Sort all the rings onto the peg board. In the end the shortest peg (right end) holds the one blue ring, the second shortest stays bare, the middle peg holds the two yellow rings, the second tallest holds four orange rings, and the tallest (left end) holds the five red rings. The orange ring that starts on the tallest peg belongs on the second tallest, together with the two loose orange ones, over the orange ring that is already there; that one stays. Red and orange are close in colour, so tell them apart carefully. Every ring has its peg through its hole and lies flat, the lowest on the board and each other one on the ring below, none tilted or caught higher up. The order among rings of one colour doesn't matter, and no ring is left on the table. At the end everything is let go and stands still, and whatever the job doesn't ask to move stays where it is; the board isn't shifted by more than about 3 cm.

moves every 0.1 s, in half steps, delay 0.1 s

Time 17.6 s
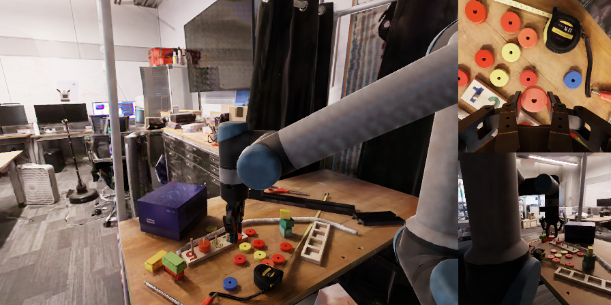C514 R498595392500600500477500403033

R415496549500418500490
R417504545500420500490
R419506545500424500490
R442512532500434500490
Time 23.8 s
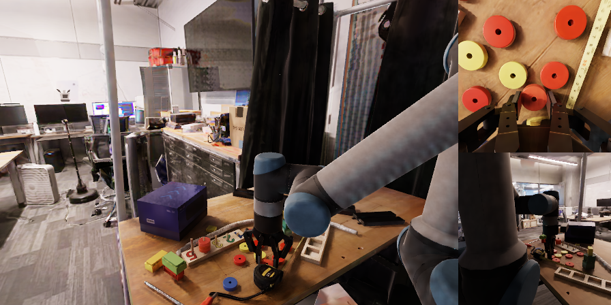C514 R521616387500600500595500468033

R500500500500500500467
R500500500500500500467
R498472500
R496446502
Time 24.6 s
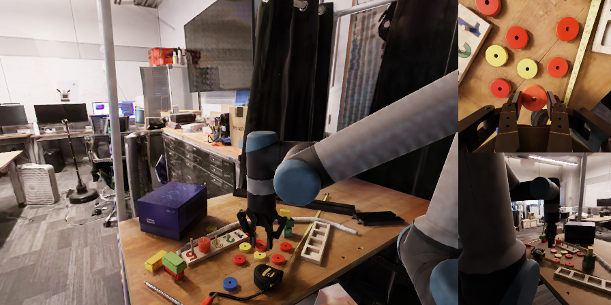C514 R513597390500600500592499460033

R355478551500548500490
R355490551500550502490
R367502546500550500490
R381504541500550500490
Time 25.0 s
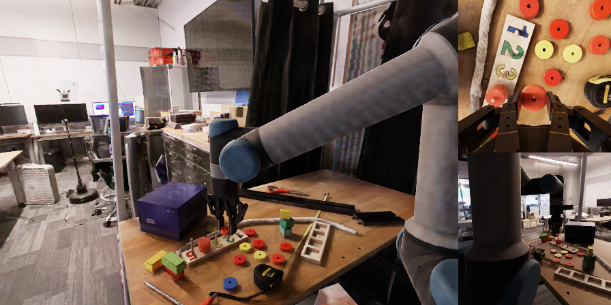C514 R488594399500600500575500434033

R418512529500544500490
R447518521500538500490
R480522507500522500490
R488520503500510500490
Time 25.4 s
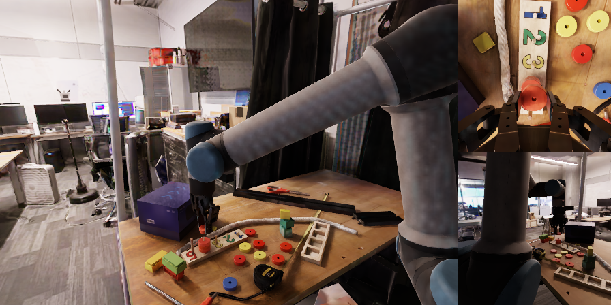C514 R476597403500600500557499418033

R498518500
R498516500
R500510500
R498506500
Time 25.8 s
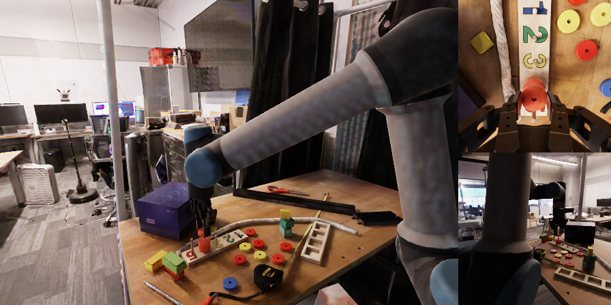C514 R476599403500600500556500417033

R500504500
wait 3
R500508500
R500512500
R502514500
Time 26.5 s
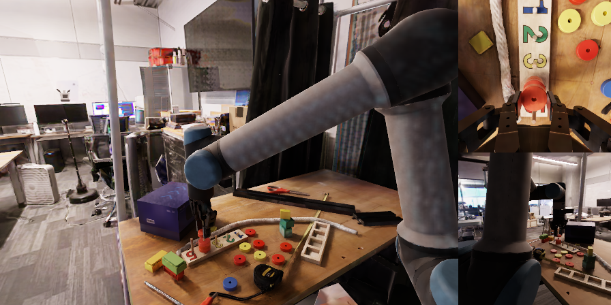C514 R476601403500600500556500417033

R502512500
R502510500
R500510500
R500508500
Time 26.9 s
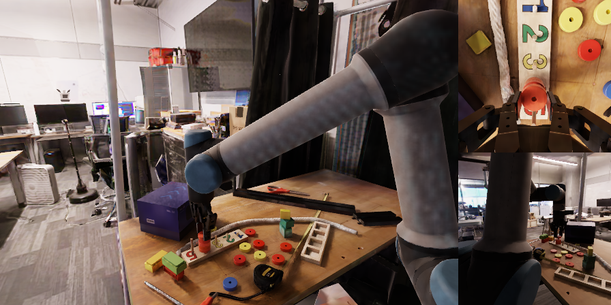C514 R476602403500600500556500417033

R502508500
R502506500
R502504498
hold
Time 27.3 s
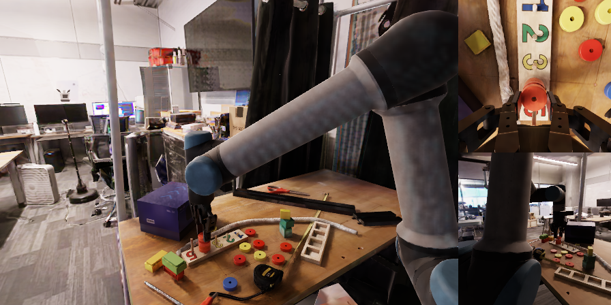C514 R476603403500600500556500417033

hold
R500506500
R500512500
R500512500500500500517
R500506500500500500517
R500502500500500500517
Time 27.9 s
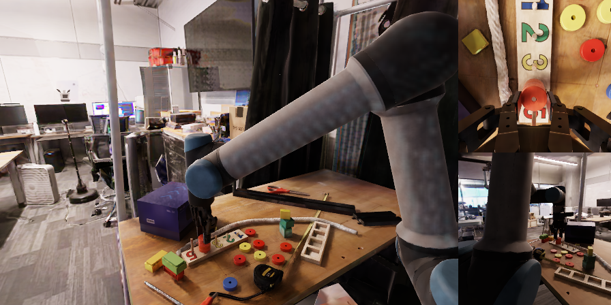C514 R476605403500600500556500417035

R502502500500500500512
hold
hold
hold
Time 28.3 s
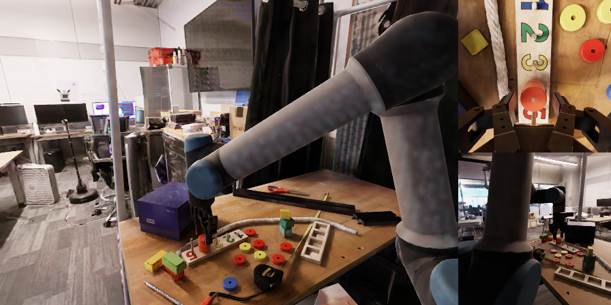C514 R476605403500600500556500417050

hold
R500480500500520500500
R502458500500540500500
R542460503500562500500
R584476505500568500500
R628492508502576500500
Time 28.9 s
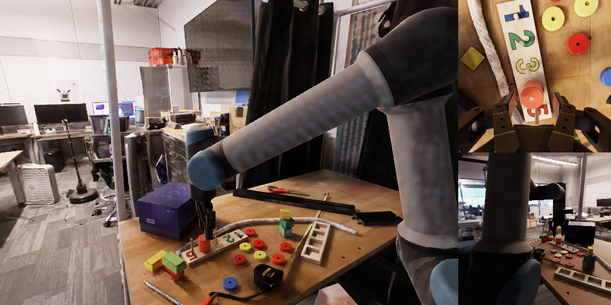C514 R480600403501600499533499406050

R642492509502580502500
R652494510502584502500
R652494512500584502500
R652496510500580500500
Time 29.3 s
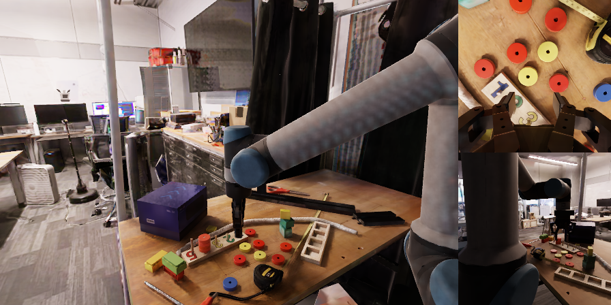C514 R506600405500600500483500402050

R652498510500578500500
R632516506500570500500
R614532507500566502500
R568544504500544502500
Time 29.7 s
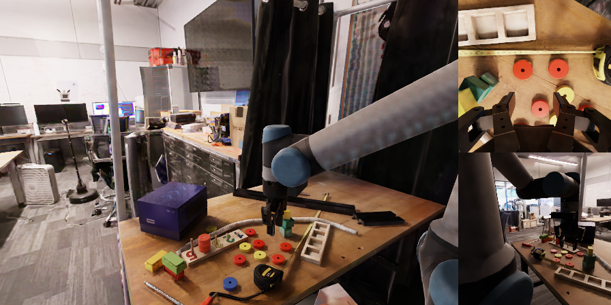C514 R534603407500600499436500423050

R536542502502526500500
R506526500500508500500
R502510500
R500500500
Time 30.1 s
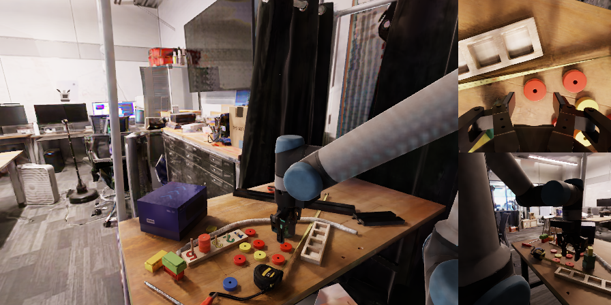C514 R539608407500600499427500431050

hold
hold
R500512498
R500526498
R500538498
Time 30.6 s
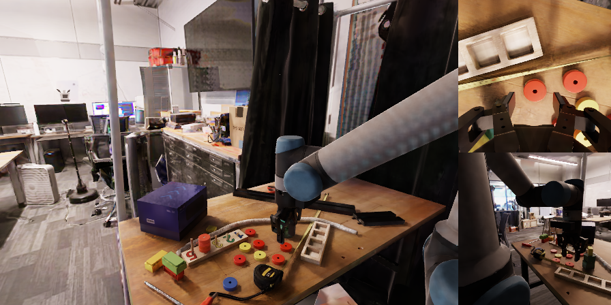C514 R539610407500600500427500431050

R500538498
R500528498
R500518498
R500506498500500500460
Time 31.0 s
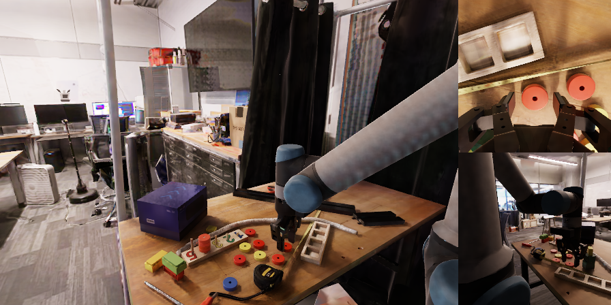C514 R539615407500600500427500431050

R500502498500500500460
R500500498500500500460
R500500498500500500466
R500500498500500500467
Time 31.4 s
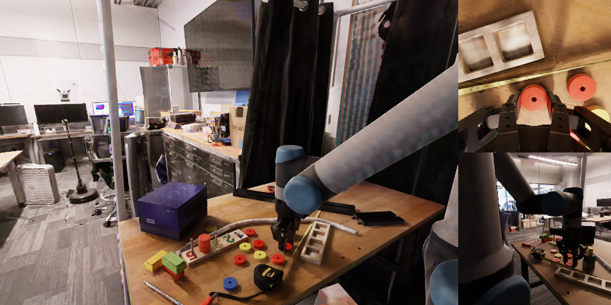C514 R539616407500600500427500432033

R500500498500500500467
R498474498500500500467
R498448498
R478404499500488500490
